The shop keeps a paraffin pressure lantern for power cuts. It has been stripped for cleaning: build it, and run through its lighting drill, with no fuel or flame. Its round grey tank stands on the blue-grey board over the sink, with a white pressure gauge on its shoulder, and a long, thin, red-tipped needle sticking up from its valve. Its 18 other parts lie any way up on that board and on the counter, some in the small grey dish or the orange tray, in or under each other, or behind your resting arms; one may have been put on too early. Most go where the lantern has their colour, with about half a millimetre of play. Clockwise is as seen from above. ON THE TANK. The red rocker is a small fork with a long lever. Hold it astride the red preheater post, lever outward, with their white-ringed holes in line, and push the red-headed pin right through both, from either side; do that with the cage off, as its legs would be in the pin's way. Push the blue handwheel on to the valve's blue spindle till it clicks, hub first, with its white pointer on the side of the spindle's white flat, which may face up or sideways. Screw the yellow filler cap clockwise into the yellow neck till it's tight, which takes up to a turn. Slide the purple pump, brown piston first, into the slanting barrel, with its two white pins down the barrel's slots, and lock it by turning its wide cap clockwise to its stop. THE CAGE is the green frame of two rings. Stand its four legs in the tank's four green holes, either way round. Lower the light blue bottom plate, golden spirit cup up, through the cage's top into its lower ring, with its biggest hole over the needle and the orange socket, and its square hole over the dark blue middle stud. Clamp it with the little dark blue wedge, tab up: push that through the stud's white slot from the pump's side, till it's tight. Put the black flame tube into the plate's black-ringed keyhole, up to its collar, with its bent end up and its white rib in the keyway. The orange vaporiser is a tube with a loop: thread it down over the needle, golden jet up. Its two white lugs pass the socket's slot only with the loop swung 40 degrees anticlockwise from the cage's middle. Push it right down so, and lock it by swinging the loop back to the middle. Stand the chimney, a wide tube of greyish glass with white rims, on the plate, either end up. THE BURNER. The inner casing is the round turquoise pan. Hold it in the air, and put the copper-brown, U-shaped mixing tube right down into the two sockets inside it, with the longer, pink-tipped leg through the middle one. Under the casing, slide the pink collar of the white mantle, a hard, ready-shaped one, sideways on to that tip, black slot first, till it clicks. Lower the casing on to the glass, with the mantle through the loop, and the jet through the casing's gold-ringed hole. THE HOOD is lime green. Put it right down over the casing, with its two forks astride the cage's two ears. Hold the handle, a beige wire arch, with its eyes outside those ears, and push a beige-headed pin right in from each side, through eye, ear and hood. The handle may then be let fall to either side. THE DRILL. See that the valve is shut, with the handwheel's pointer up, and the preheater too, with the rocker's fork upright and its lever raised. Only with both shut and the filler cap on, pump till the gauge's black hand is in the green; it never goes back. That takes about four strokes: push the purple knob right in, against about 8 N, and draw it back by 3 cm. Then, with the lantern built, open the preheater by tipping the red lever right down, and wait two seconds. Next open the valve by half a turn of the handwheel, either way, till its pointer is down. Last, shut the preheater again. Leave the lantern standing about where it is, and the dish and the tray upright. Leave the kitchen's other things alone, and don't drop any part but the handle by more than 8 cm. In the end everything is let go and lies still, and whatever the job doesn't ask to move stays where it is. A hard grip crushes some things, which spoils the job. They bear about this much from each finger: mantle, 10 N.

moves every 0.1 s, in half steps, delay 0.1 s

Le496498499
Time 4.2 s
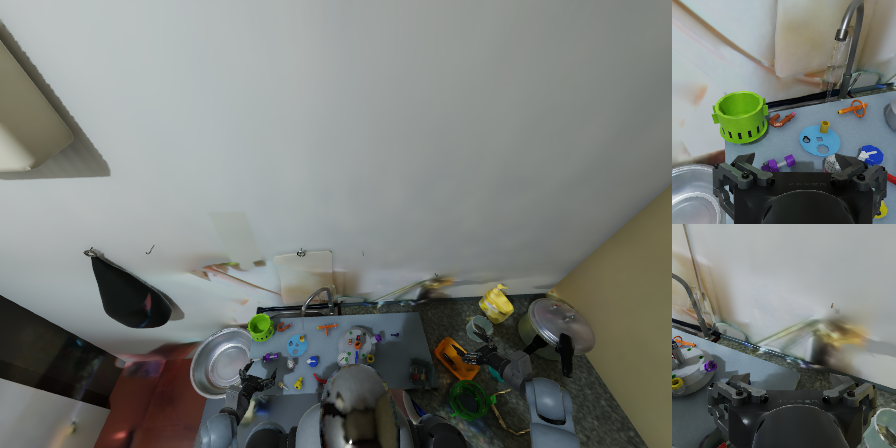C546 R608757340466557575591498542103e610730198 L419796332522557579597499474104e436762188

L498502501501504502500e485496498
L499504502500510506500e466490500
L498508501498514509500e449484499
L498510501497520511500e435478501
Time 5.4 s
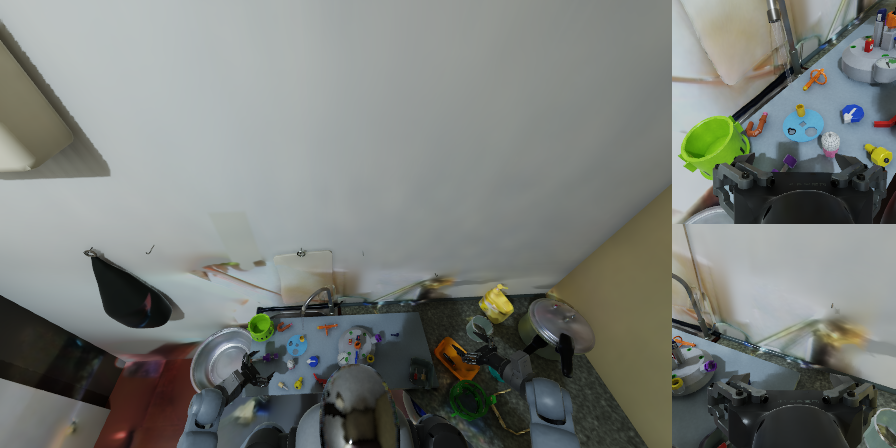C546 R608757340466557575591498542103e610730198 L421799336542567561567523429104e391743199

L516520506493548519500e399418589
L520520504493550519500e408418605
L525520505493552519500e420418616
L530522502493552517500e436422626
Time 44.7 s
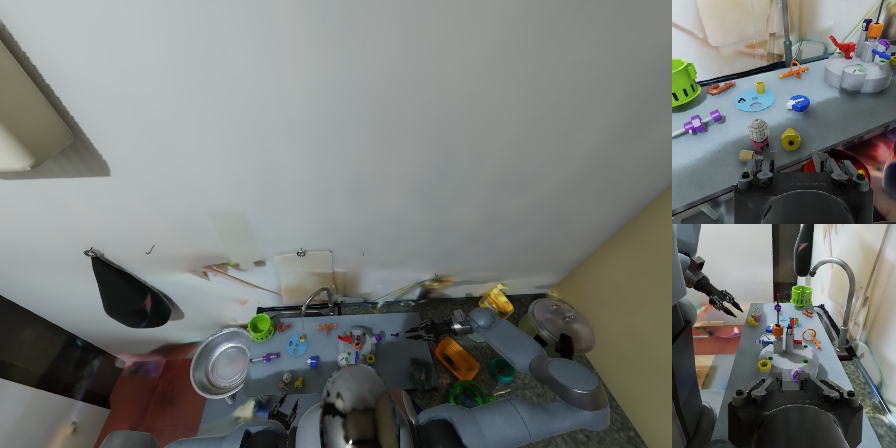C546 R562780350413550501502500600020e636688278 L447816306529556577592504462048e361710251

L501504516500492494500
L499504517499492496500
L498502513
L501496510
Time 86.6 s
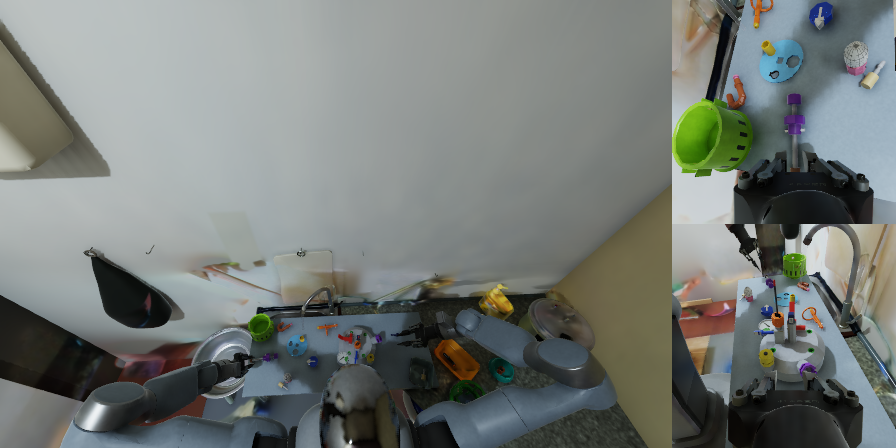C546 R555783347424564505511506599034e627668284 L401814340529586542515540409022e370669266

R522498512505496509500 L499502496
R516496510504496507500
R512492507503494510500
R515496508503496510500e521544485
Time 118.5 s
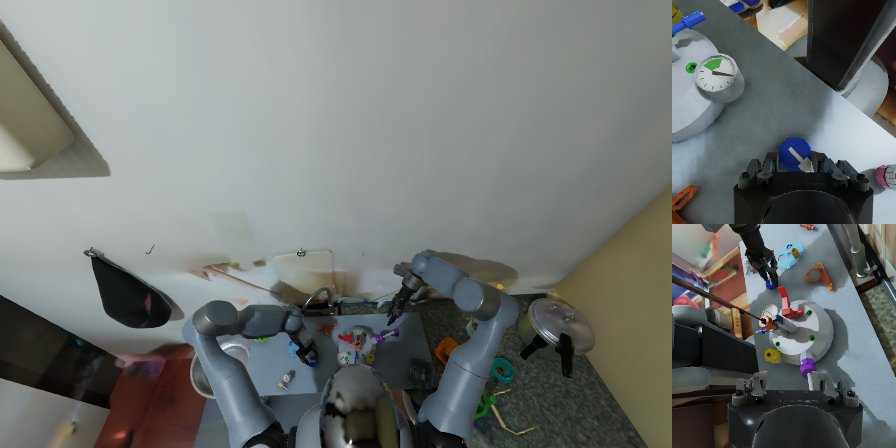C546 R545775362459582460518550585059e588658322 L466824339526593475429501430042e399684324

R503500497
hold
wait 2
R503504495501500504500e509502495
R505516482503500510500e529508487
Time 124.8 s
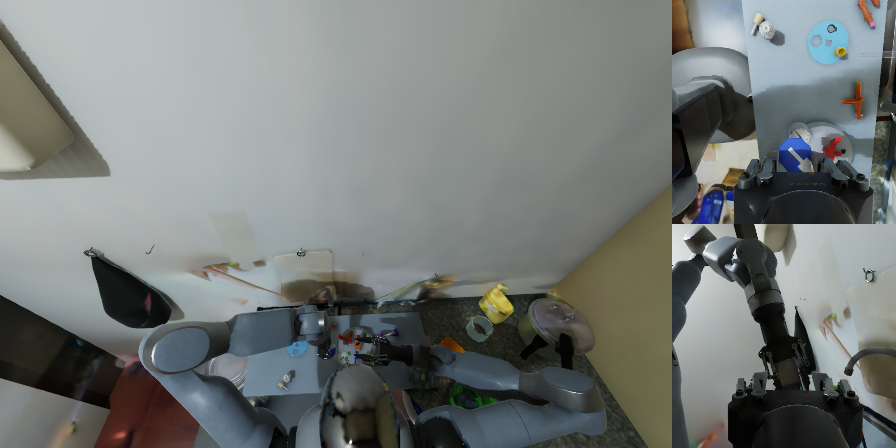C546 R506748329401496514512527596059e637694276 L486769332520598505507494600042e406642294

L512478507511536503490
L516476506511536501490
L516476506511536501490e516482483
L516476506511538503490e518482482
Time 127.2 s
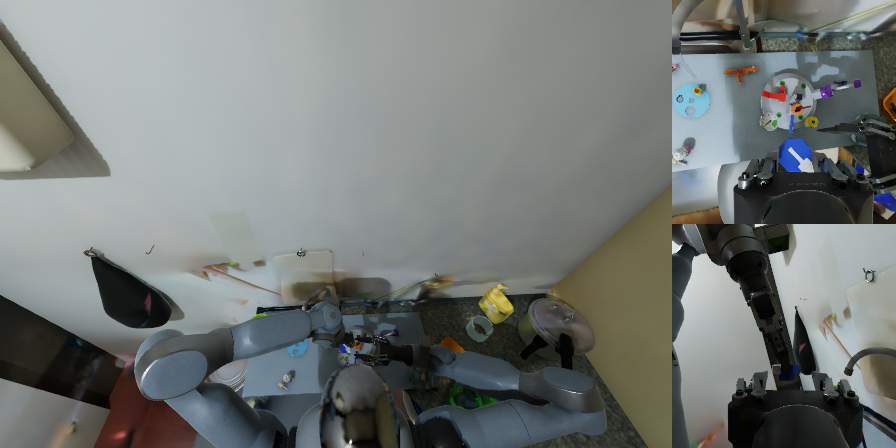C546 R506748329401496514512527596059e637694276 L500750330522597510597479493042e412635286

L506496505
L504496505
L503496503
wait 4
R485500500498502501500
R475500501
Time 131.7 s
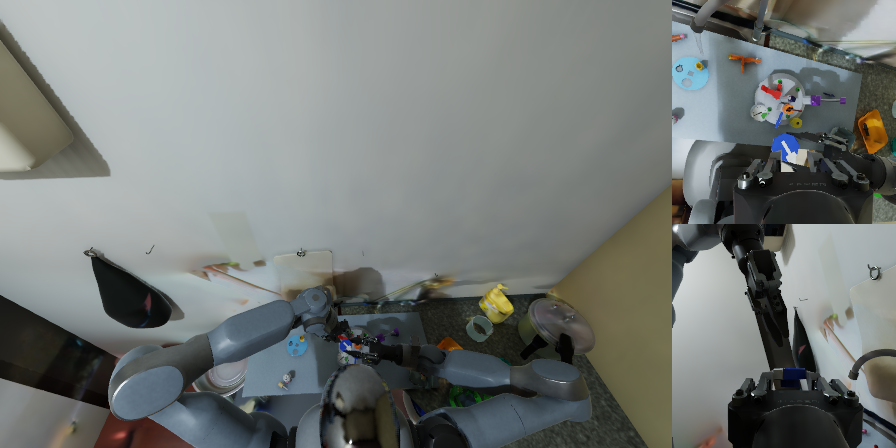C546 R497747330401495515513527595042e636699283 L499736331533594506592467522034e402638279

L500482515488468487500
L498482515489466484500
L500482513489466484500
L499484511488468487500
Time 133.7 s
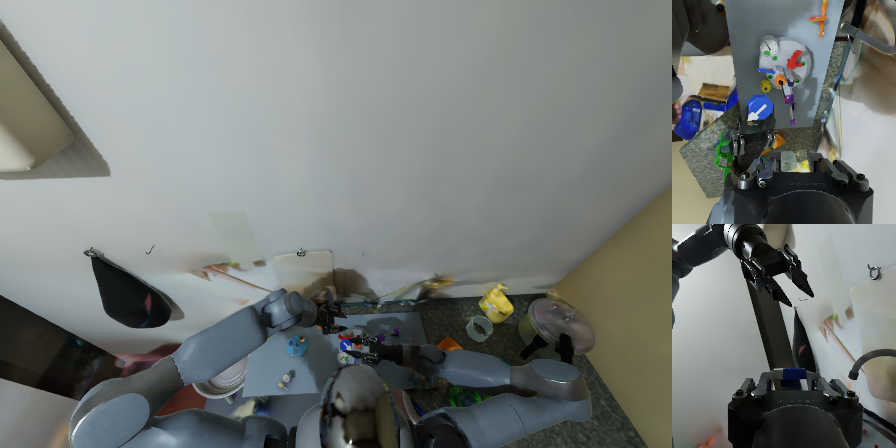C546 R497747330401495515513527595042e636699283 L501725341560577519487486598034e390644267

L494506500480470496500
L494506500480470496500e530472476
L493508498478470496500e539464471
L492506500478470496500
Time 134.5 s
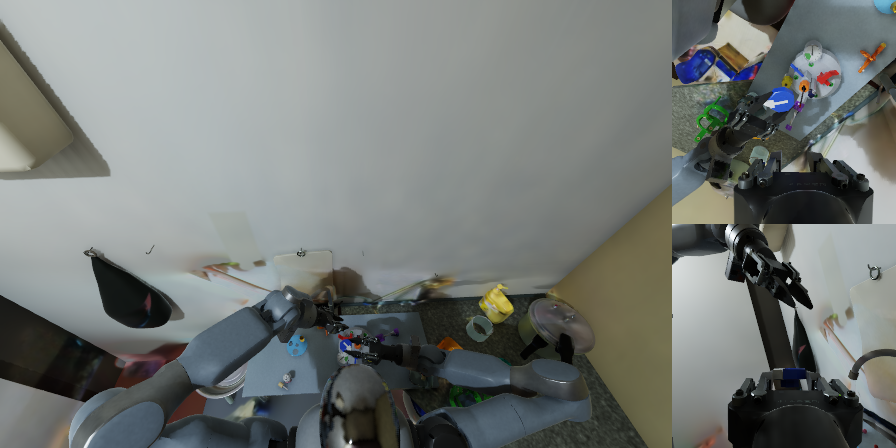C546 R497747330401495515513527595042e636699283 L500726341559578520446521581034e400635262

L494504500
hold
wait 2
L498502499491488498500
L496504499480474496500
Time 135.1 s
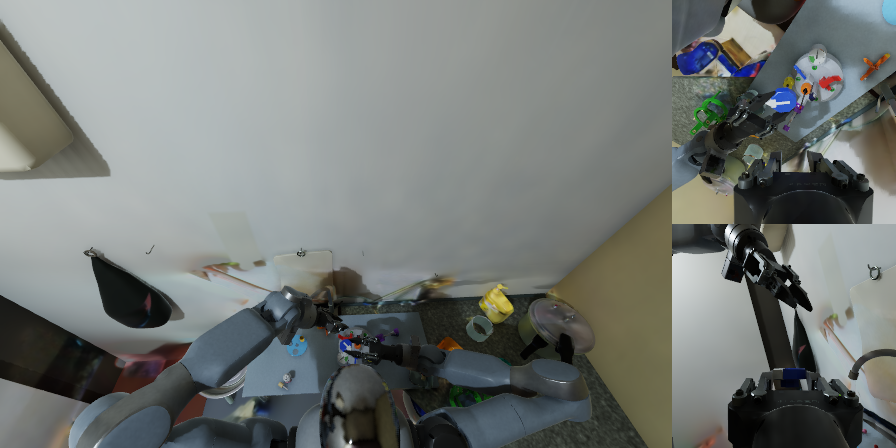C546 R497747330401495515513527595042e636699283 L499727341558579520441525577034e405632259

L494506500478470496500e552472480
L493504504478470496500e560470478
L493504504478470496500
L493502506480468496500
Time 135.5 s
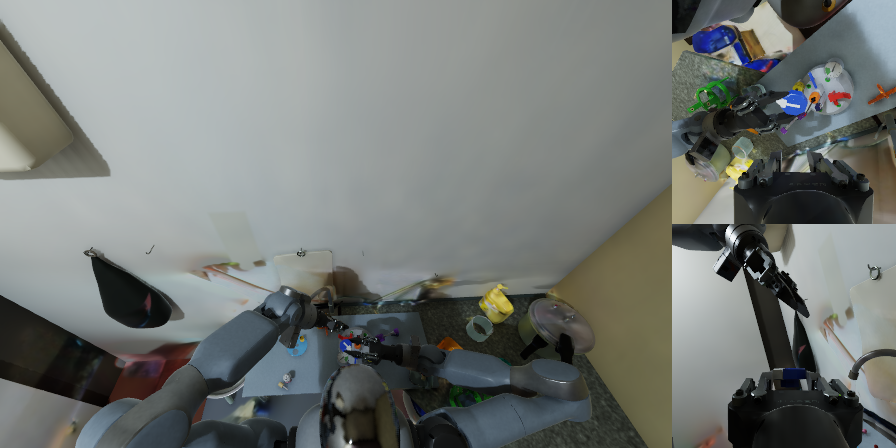C546 R497747330401495515513527595042e636699283 L499728340557580519427539557034e414628257

L493502504480470496500
L492504502479470494500
L493504504479470494500
L494504502478470496500
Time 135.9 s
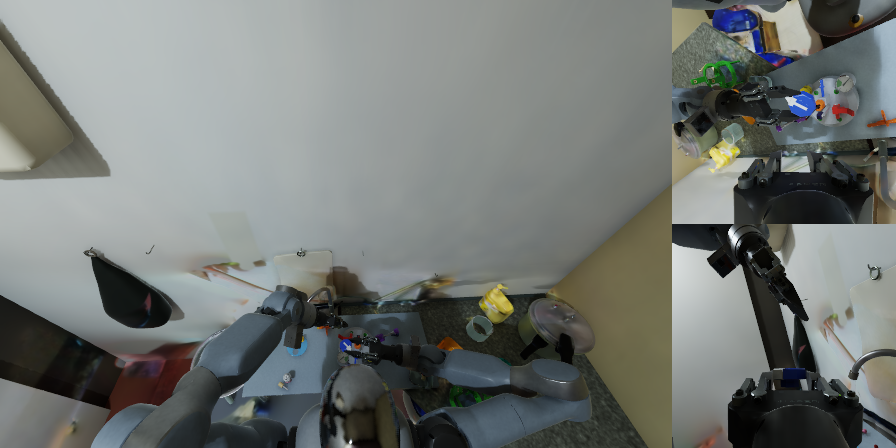C546 R497747330401495515513527595042e636699283 L498729341557580519419551529034e423625254

L494504502478470496500e507498502
L493502504480470496500e489502505
L498502501477470492500
L496508501477470494500
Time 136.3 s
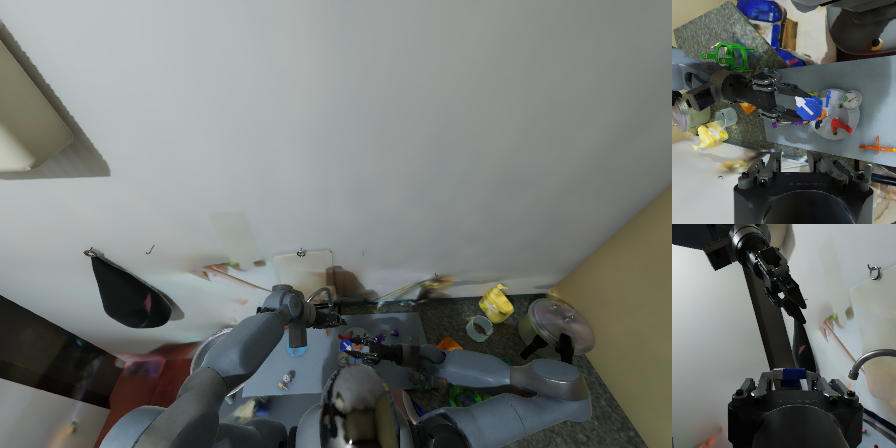C546 R497747330401495515513527595042e636699283 L497729341556581518417556504034e426624254

L493506504477470494500e509498503
L494502502477470494500e491502505
L499502502479470494500
L496506501478470496500
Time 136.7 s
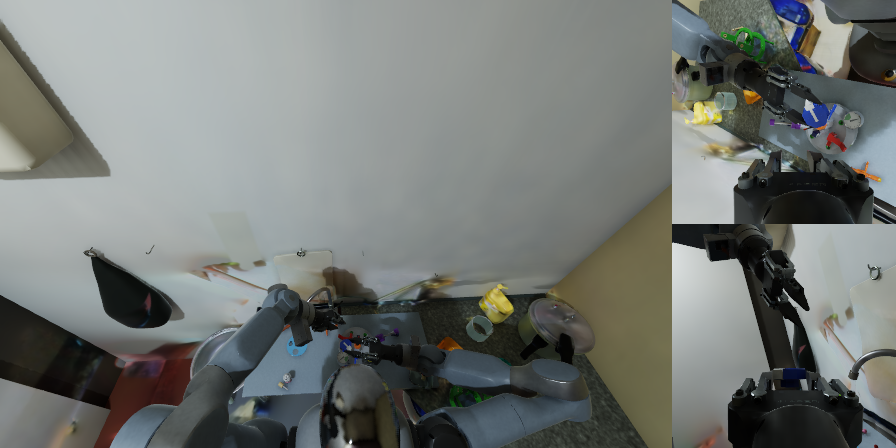C546 R497747330401495515513527595042e636699283 L497730341556581517423558475034e430623254

L494506502477470494500e492502509
L493502504479470494500e464506513
L500502500477472492500
L500506500477472494500
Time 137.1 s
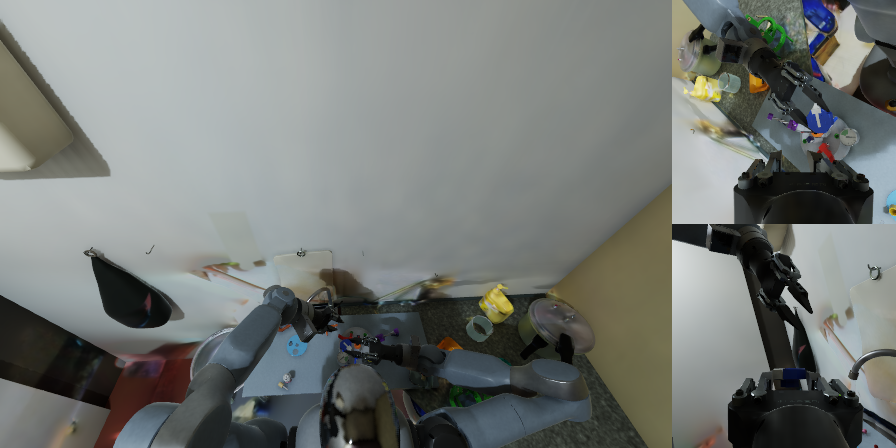C546 R497747330401495515513527595042e636699283 L496731341556581516434555449034e430623255

L495508506478470496500e465508517
L493508504477470494500e439514520
L502502499476470490500
L500504500477470494500
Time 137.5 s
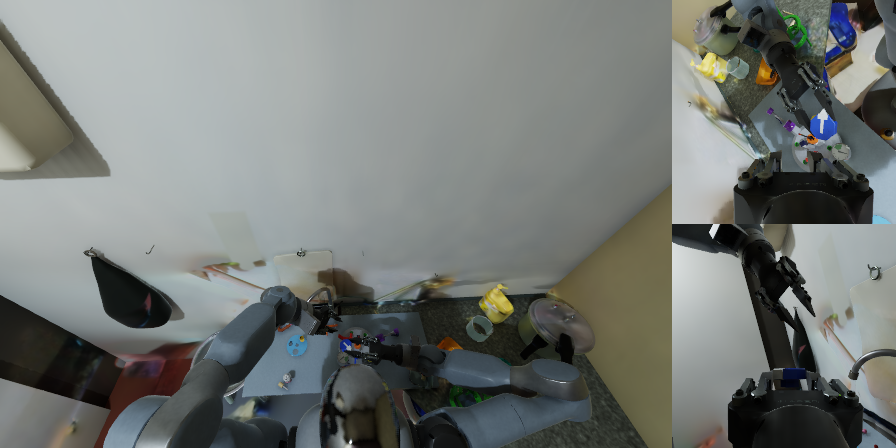C546 R497747330401495515513527595042e636699283 L495732342556582515453546425034e425624258

L494510502477470494500e462512518
L491514505477470492500e449516524
L486530502476474484500
L474550504476478482500
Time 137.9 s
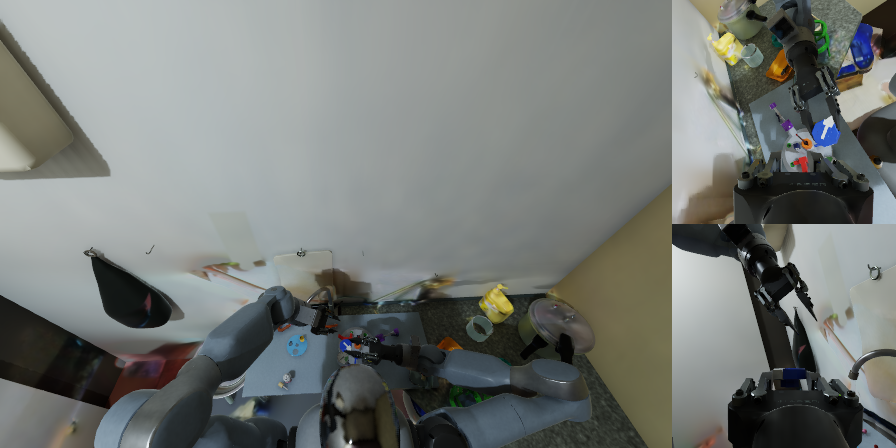C546 R497747330401495515513527595042e636699283 L493735343558580514473535411034e419626263

L465564502478482482500
L466566504482486480500
L465566502482488482500
L465566502482488482500
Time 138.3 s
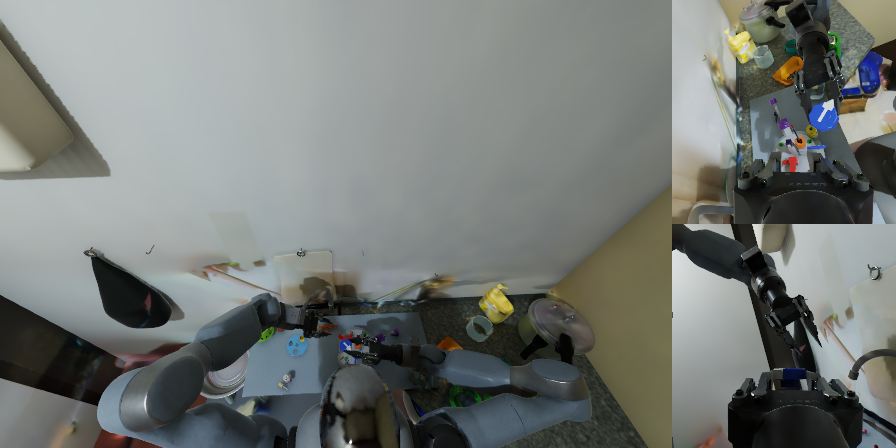C546 R497747330401495515513527595042e636699283 L486748343567574510487525404034e409632273

L465562508486488481500
L463564509486490481500e428564553
L475544506490494488500e441552532
L473544508490492488500
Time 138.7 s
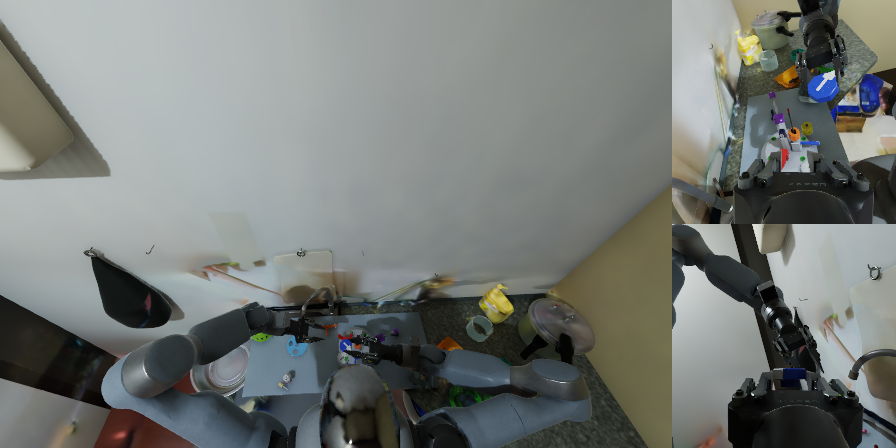C546 R497747330401495515513527595042e636699283 L480758344574567508495518402034e399641282

L469554509489490484500
L461566510487488483500e431582533
L473546508490492488500e438572515
L480536508491494490500
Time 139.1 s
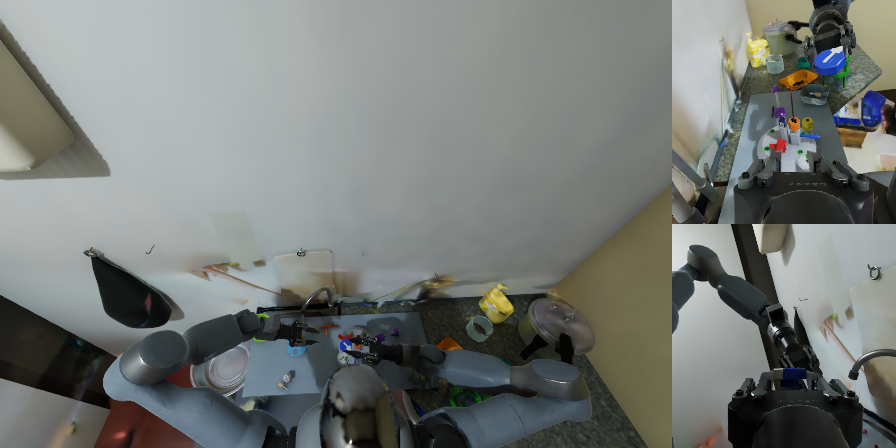C546 R497747330401495515513527595042e636699283 L474768345580559508503510401034e389653288

L481532508493496490500
L479534506493494490500e459558502
L483528505494494493500e458556492
L487522504496496495500
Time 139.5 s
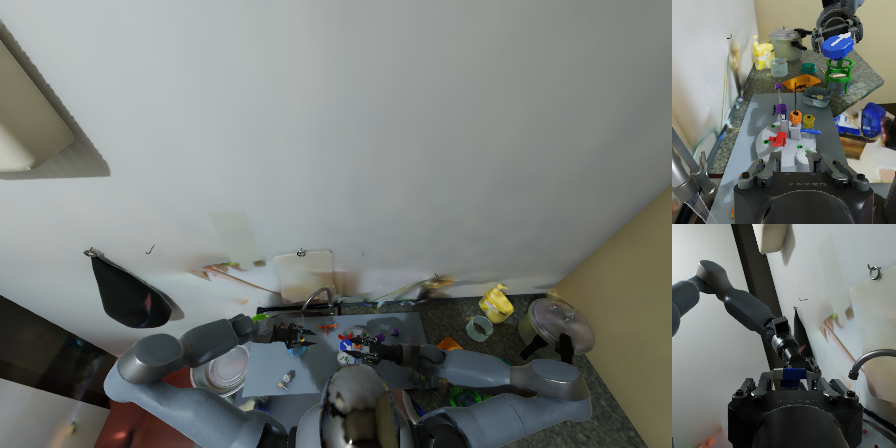C546 R497747330401495515513527595042e636699283 L471774346584554508506505400034e381663289

L491516505498498494500
L490516503
L492514502497498497500e476534490
L494512502e473538485
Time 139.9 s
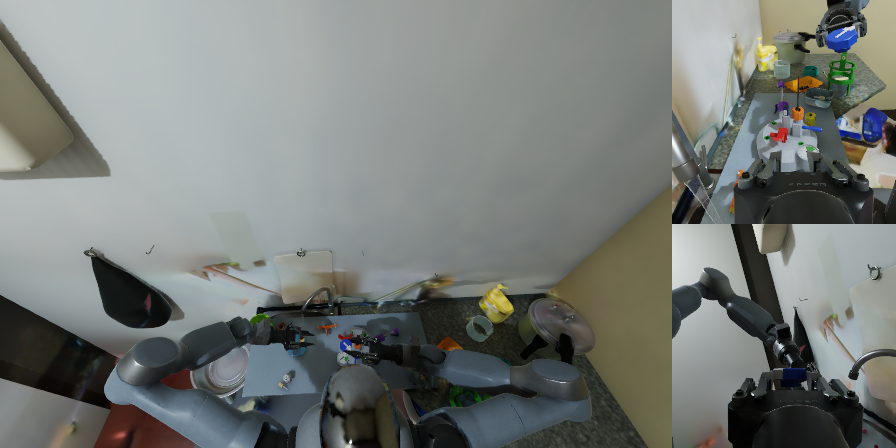C546 R497747330401495515513527595042e636699283 L469777347585552508508503400034e378669289

L493512504497498497500
L492512502
L494510502499498498500
L498504501e489516493
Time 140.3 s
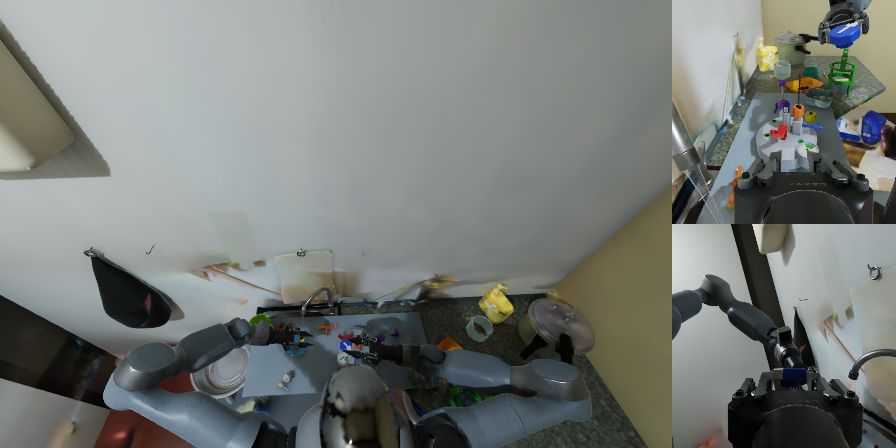C546 R497747330401495515513527595042e636699283 L468779347586550508509501400034e374673288

Le489514493
hold
hold
L499504498
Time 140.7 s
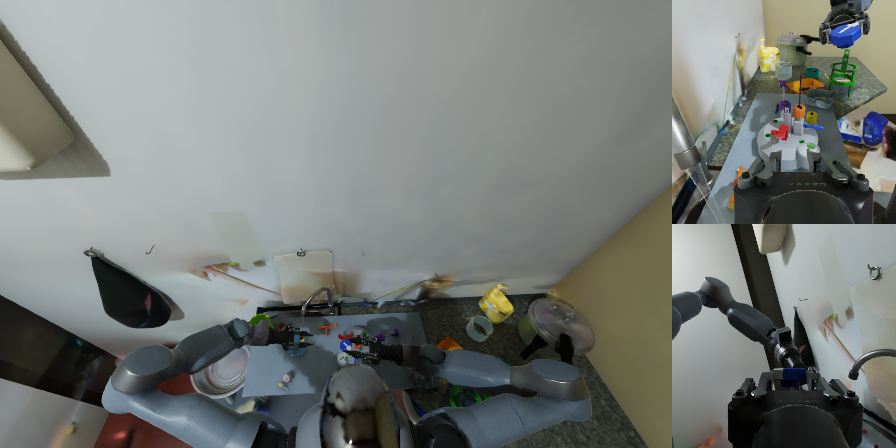C546 R497747330401495515513527595042e636699283 L468779347586550509509501400034e373675287

hold
hold
R499502498e499500502
R498508494505498496490e499500504
R496514487510494493490e498500507
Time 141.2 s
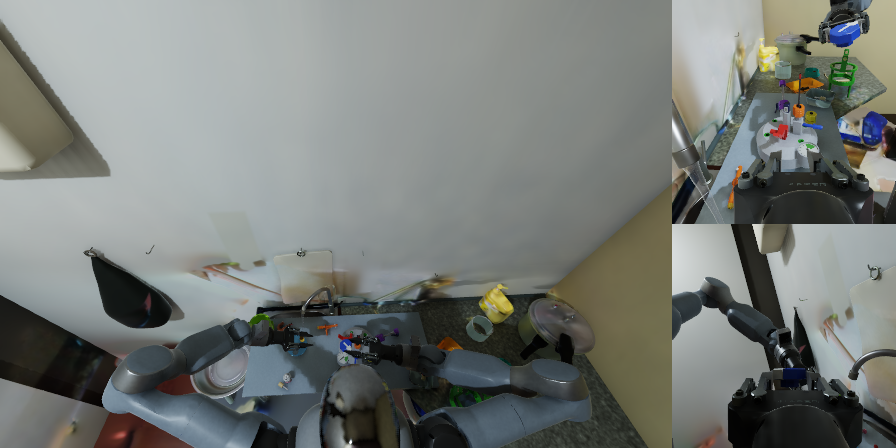C546 R497748329401495515513526596042e636699283 L468779347586550509509501400034e373675287

R494520481514490492490e497500509
R494528479519488488490e496500514
R495536476523486485490e496500514
R496542474526484484490e496500514
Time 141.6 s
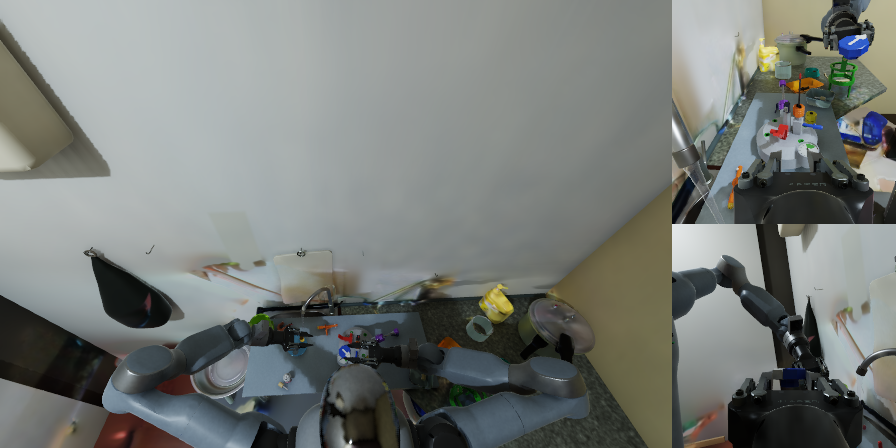C546 R496753325400502507507514599042e636698285 L468779347586550509509501400034e373675287

R498548473530482483490e494500516
R500552473532480482490e494500516
R503556476536480481490e494500516
R506562479540480480490e493500519
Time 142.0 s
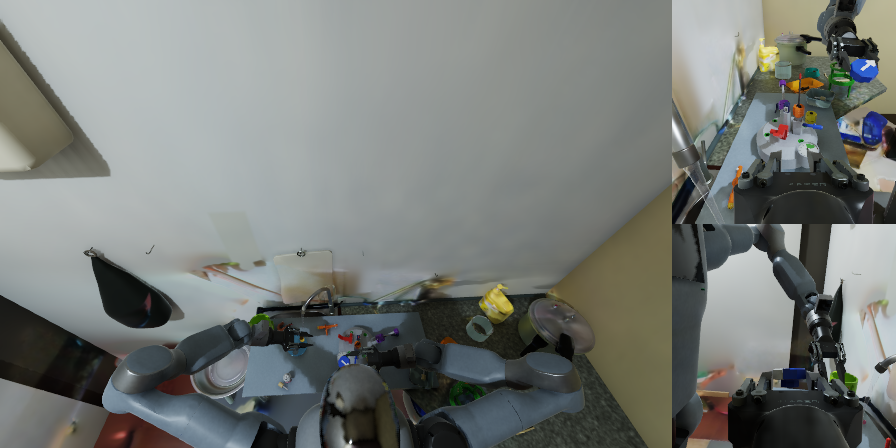C546 R496763319401515494493490599042e635699288 L468779347586550509509501400034e373675287

R509562483540478480490e493500519
R512562486540476480490e494502521
R515564493542476481490e492504521
R516562499543474483490e492504521
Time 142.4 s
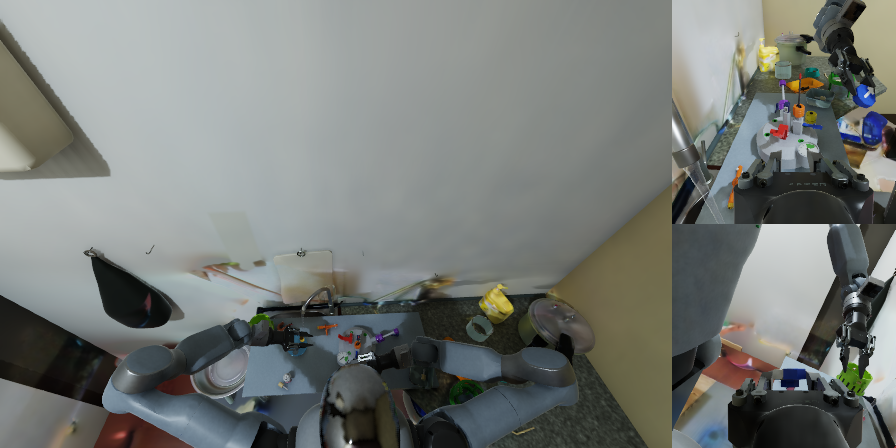C546 R499777315407533485473463589042e633699291 L468779347586550509509501400034e373675287

R518560505543474485490e492504521
R518556511543476485490e491504519
R518552511540476486490e491504519
R515548516538476488490e491506519
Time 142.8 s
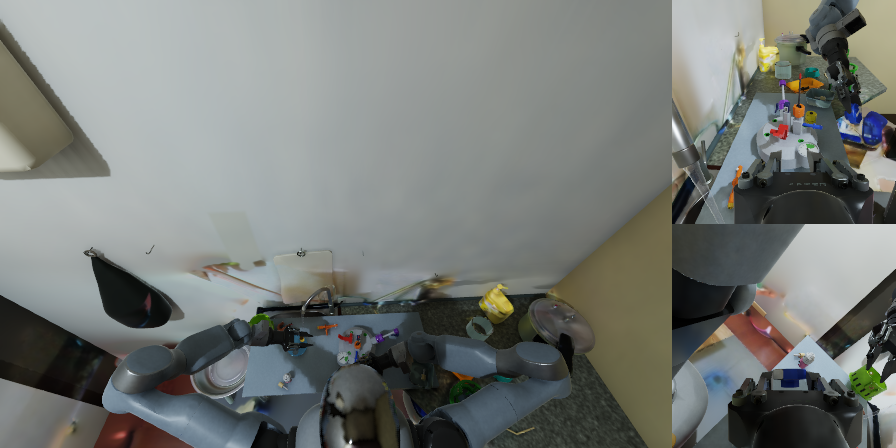C546 R503790316415549481452442566042e632699295 L468779347586550509509501400034e373675287

R516546518539476490490e491506519
R515540521537476491490e493506517
R513534521533478492490e492506515
R509528522529480493490e494506514
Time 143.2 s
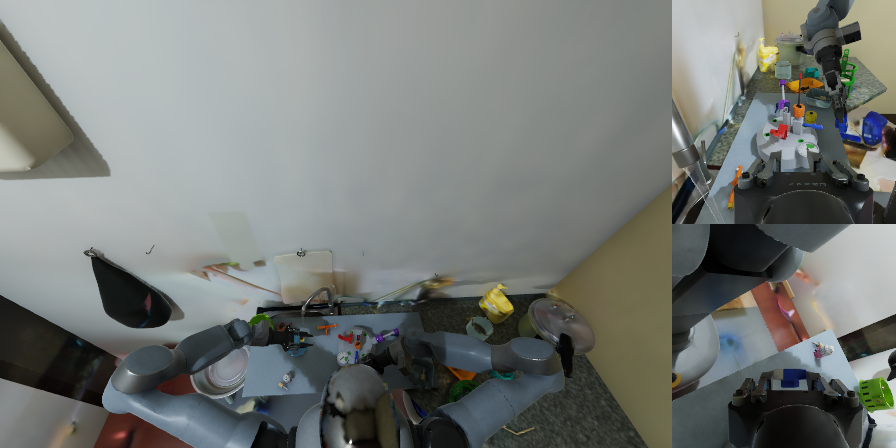C546 R507799319423561482438431538042e630700299 L468779347586550509509501400034e373675287

R508524519525484493490e493504512
R505520517522486496490e495504510
R504514513516488497490e495504510
R503512510511490497490e496502507
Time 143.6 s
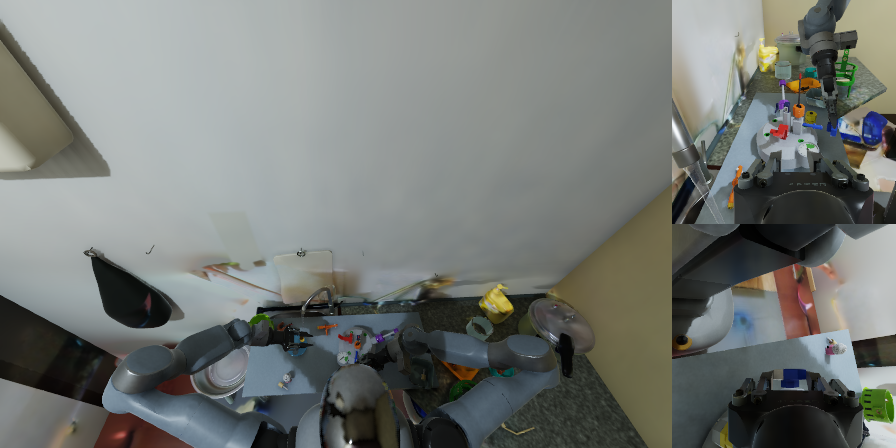C546 R508804323427567485431429517042e629701301 L468779347586550509509501400034e373675287

R502506506508494498490e497502505
Re499500502
hold
hold
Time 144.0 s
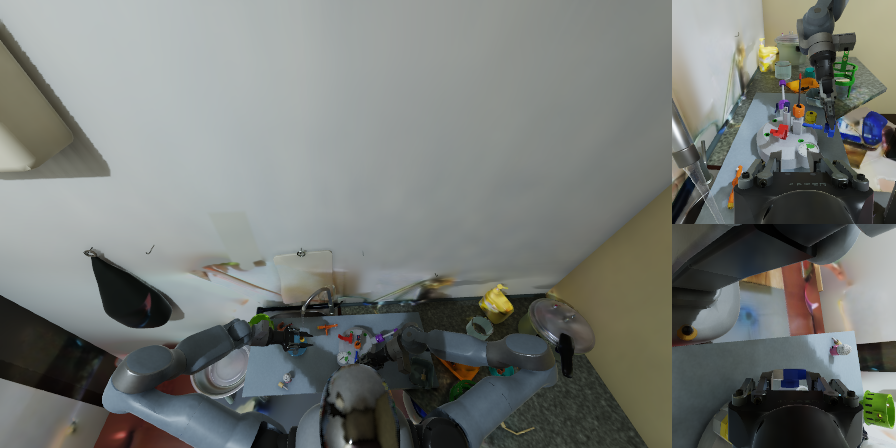C546 R509805325429569486430430512042e629702302 L468779347586550509509501400034e373675287

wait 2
R498500501499500502490
hold
R502502499496500501490
R500500500494500502490
R501502504
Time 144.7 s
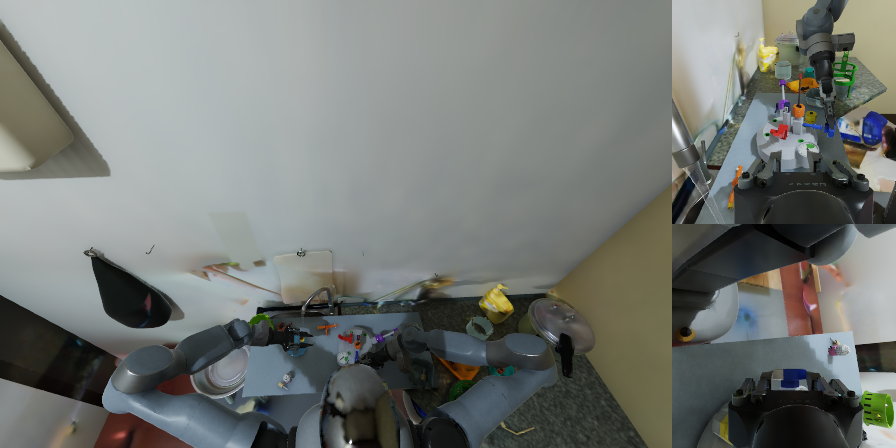C546 R509805325428568485431429513042e629702302 L468779347586550509509501400034e373675287

R500500506
R500500508
R502498512e491488513
R502498514e490486516
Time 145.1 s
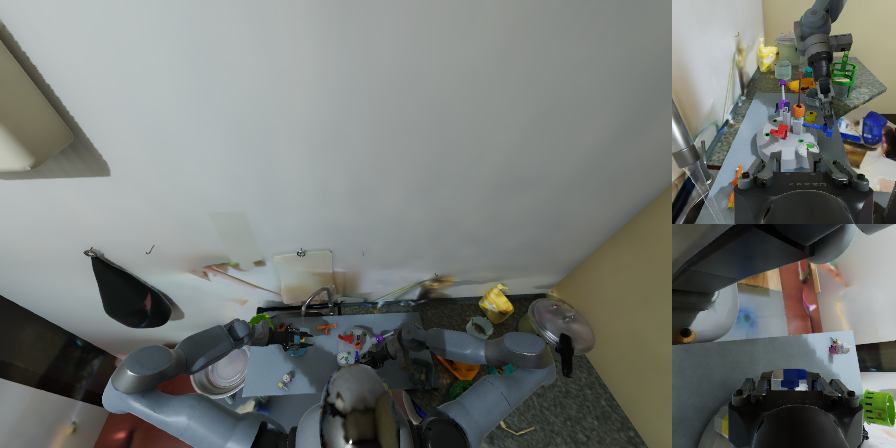C546 R509805326428567484431429513042e628701303 L468779347586550509509501400034e373675287

R502498514
R502500514
R503500516
R503500516
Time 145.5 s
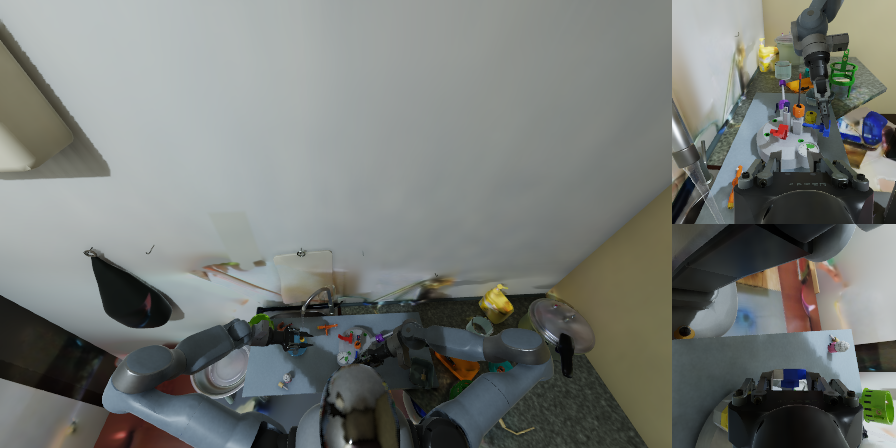C546 R509805327428567483431429514042e627700305 L468779347586550509509501400034e373675287

R504500520
R503500518
R503500518e491486513
R503500516e489484514
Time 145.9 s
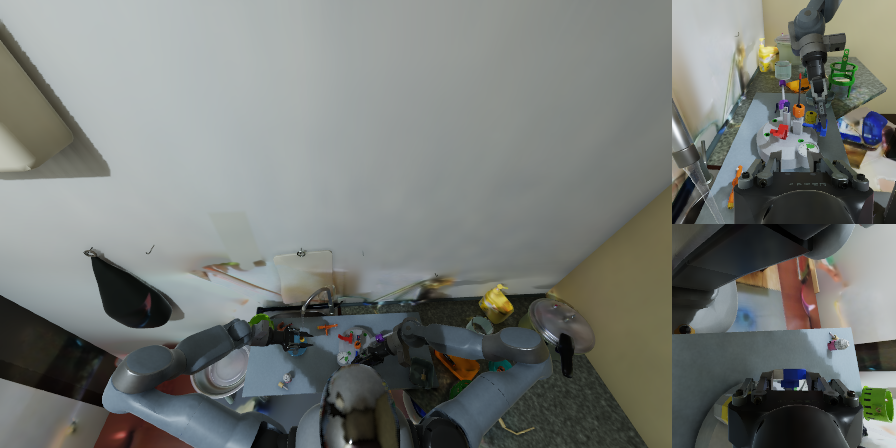C546 R509805329428567483431429514042e626699306 L468779347586550509509501400034e373675287

R504500513
R503500510
R501500504
R501500504
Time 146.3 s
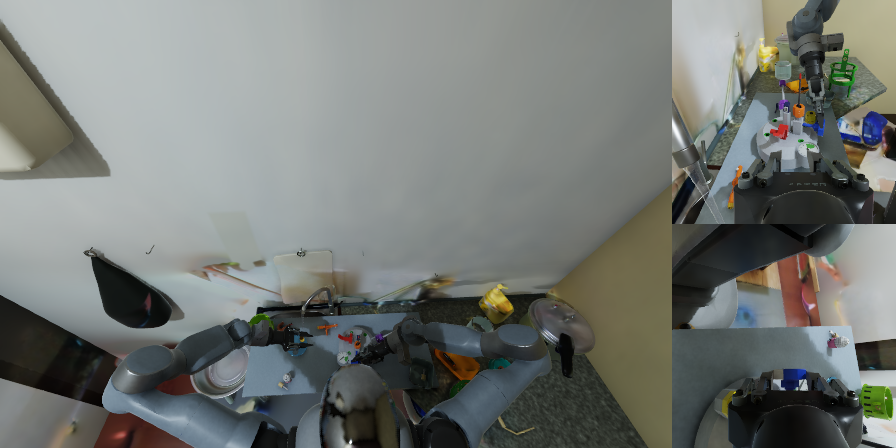C546 R510805331428567484431429514042e625697307 L468780347586550509509501400034e373675287

R501500504
R501500504
R501500504
R501500504
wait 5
R501500502497500489490
R502500499494500475490
R502500499497498468490
R502500499499500469490
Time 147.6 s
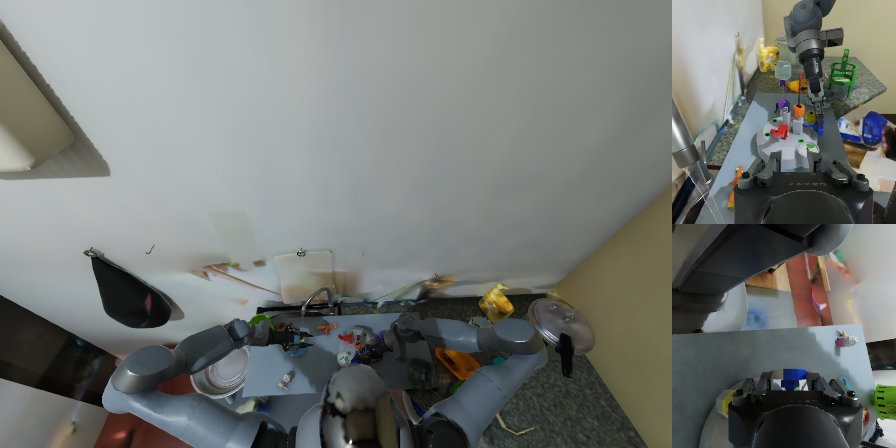C546 R510805331436574481423438517042e621693311 L468780347586550509509501400034e373675287

R502500499499498469490
R502500499497498468490
R502500499499498482514
R500500500501498496513
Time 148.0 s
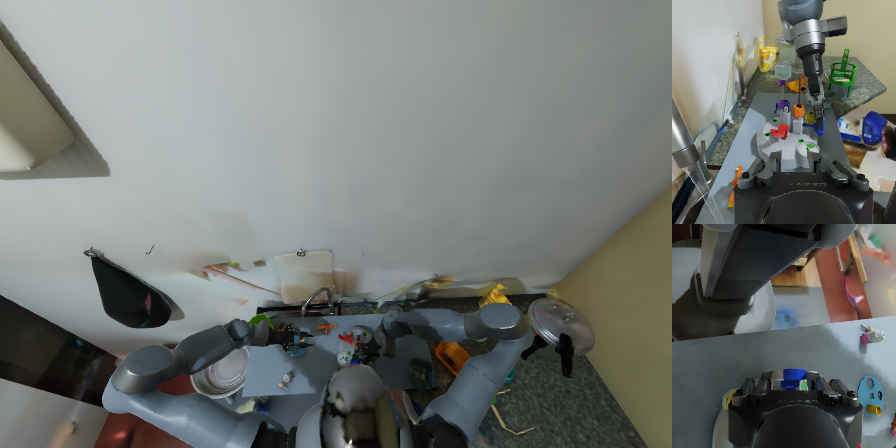C546 R510805331453586479412456518043e613685319 L468780347586550509509501400034e373675287

R499500498500500500509
R497500490
R497500489
R497500489
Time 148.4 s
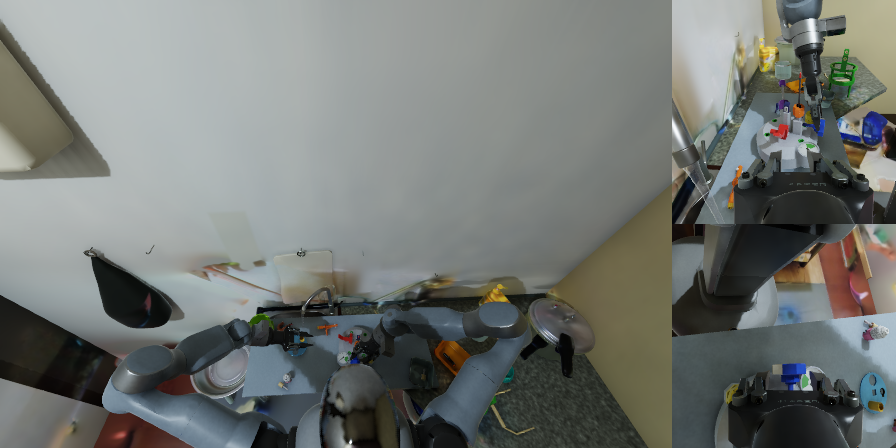C546 R511805332454587480411457518053e612685319 L468780347586550509509501400034e373675287

R497500490
R498500492502502508500
R496500495509506516500
R501502496511510522500
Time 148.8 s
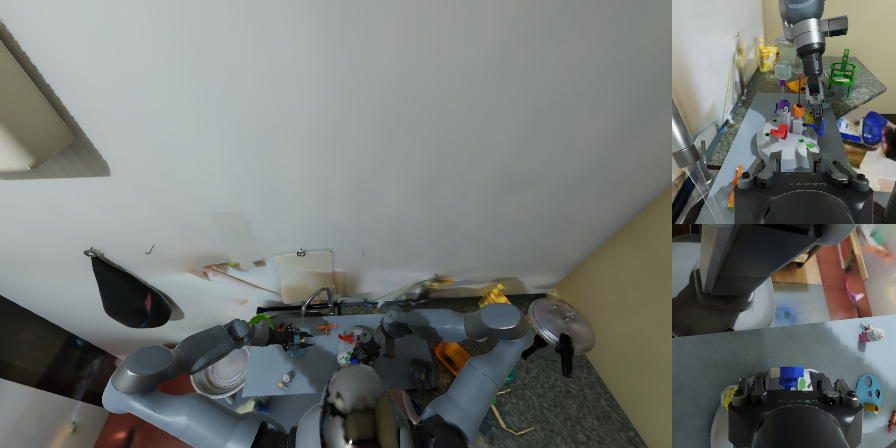C546 R510805332450585483413453517053e614686318 L468780347586550509509501400034e373675287

R498502494511510524500
R501502496513510523500
R498502494513510523500
R498502494511512524500
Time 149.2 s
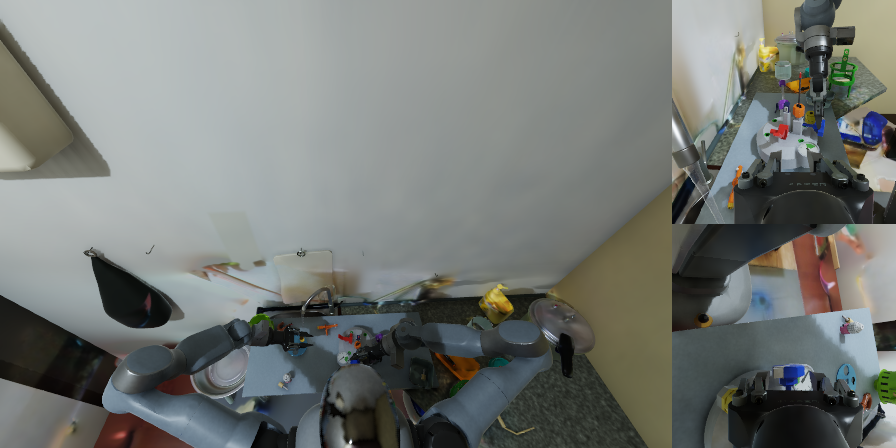C546 R509805332436576495424437517053e624693307 L468780347586550509509501400034e373675287

R498502494511512524500
R501502496511512524500
R501504496513510523500
R501504496513510523500
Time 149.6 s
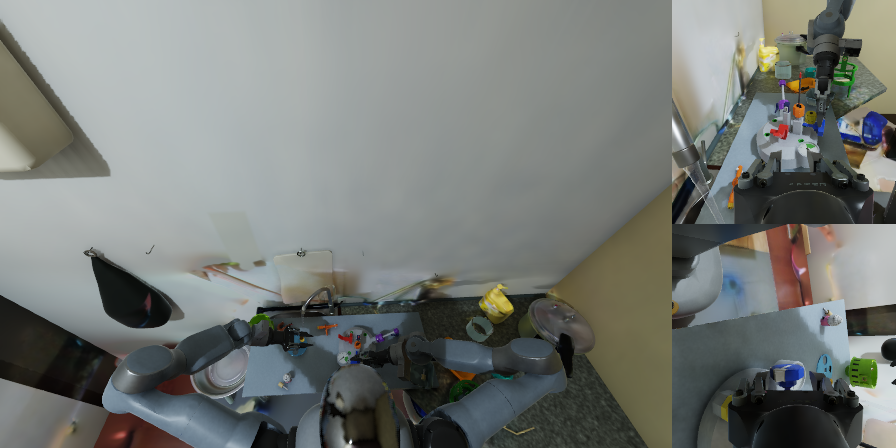C546 R509804332423564508438423515053e631700297 L468780347586550509509501400034e373675287

R501504498511512524500
R502504499511512524500
R502504499513512523500
R502504499513512523500
